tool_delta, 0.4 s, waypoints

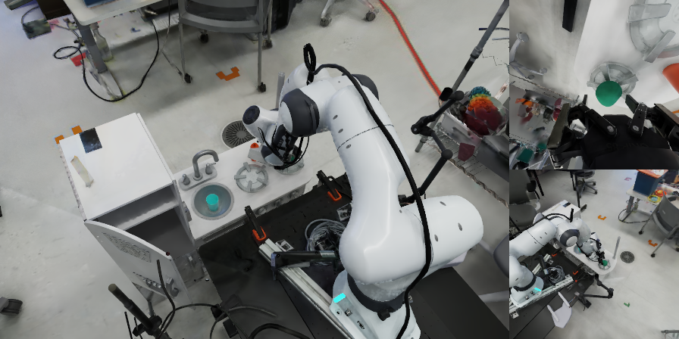R 137 1167 880, 43 88 20, -79 26 56, 87. Camera 1240, 0 82 57, 100 0 0

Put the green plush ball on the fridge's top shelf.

R498509541498499498501
